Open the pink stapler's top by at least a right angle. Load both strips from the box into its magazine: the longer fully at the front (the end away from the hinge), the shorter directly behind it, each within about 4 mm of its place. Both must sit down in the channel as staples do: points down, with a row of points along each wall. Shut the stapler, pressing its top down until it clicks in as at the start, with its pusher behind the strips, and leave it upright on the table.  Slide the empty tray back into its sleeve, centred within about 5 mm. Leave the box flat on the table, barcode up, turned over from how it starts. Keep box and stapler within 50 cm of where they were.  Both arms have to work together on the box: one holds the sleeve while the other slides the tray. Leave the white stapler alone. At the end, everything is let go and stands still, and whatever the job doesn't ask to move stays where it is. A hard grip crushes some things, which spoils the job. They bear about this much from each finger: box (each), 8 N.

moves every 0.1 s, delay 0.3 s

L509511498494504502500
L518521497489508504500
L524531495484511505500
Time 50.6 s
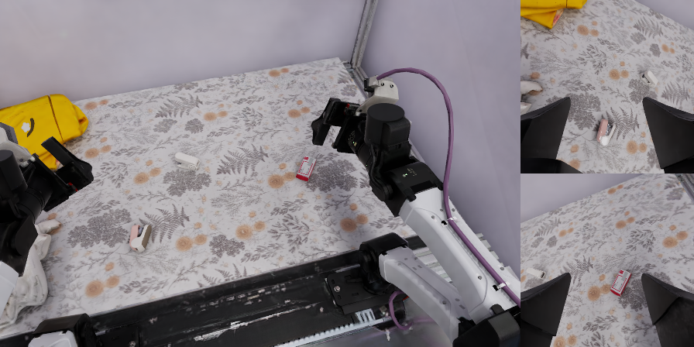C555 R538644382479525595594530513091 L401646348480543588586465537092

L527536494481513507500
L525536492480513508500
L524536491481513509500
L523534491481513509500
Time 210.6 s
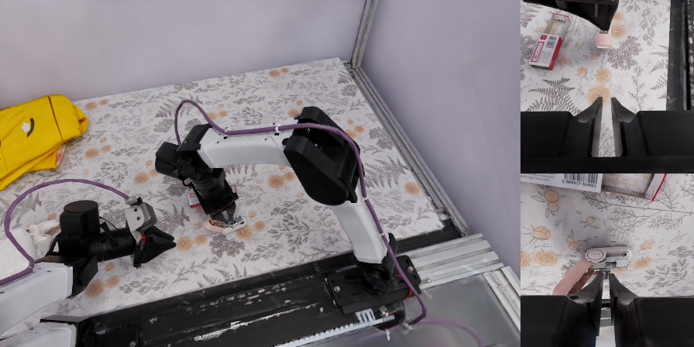C555 R478691348510598517587484546010 L450686332584535541544499410012

R502506499
R500503500
hold
hold
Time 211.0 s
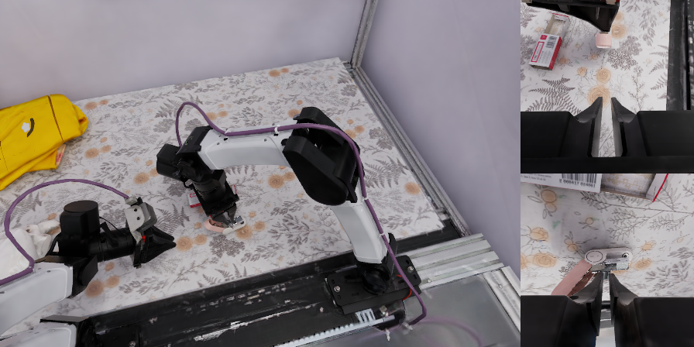C555 R479692348510598517587483546010 L450686332584535541544499410012

hold
hold
hold
R501500501
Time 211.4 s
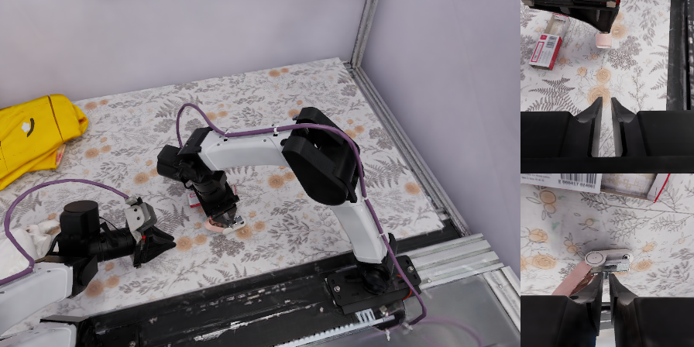C555 R479693348510598517588484545010 L450686332584535541544499410012

R502500503500501500500
R503500505
R503500506500502500500
R503500505
R502500504500501500500
R501501502
R501503502
R500503501500499500500
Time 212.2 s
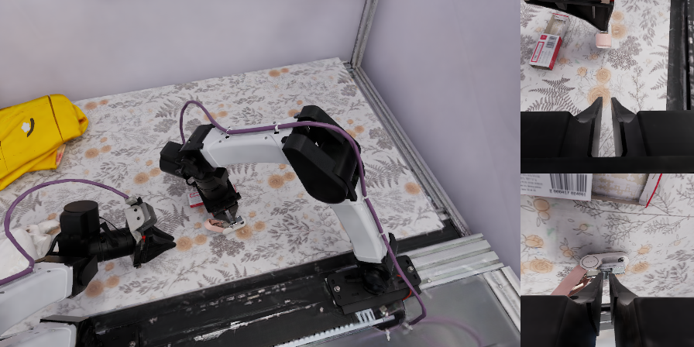C555 R480693350510598517589484543010 L450686332584535541544499410012

R499504501500498500500
R499502501504496504500
R499501501507496507500
R500499501511495510500
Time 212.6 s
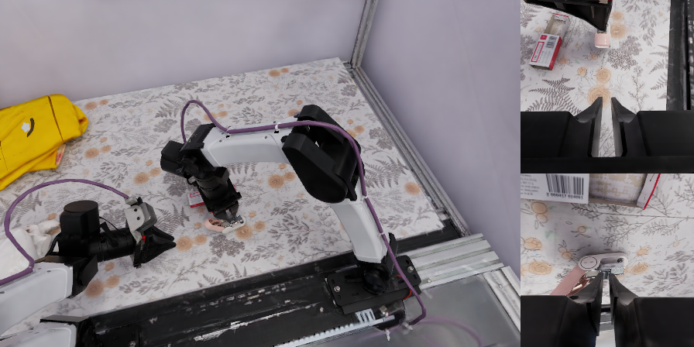C555 R480693350510598517589484543010 L450686332584535541544499410012

R497496502514494512500
R496494503515494513500
R494494504516493513500
R494494504512494509500
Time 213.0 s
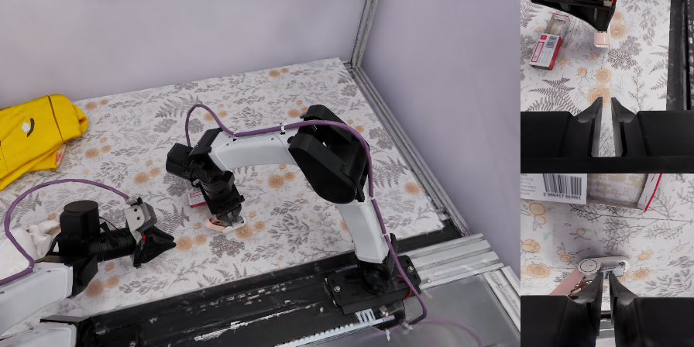C555 R481695350502598521590488542010 L450686332584535541544499410012

R493494504509495506500
R493494504507496503500
R493494504506496502500
R494494504506496502500
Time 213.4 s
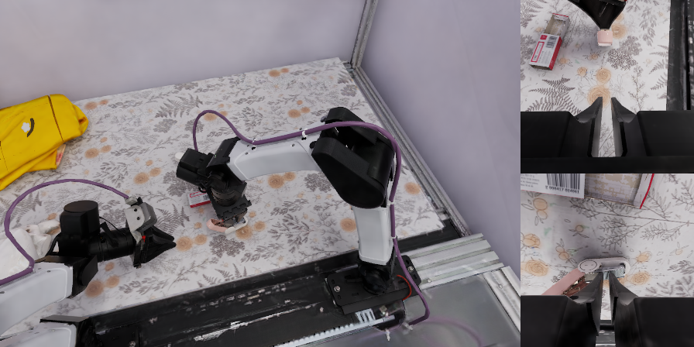C555 R481695350494595529590492544010 L450686332584535541544499410012

R494494503506496502500
R495495503505497502500
R496495502503498502500
R497495502
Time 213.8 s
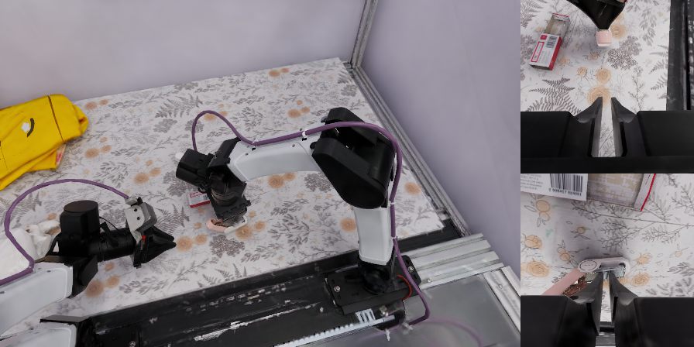C555 R481695351493595532589492545010 L450686332584535541544499410012

R499496501
R500496500
R500497499
R501498499
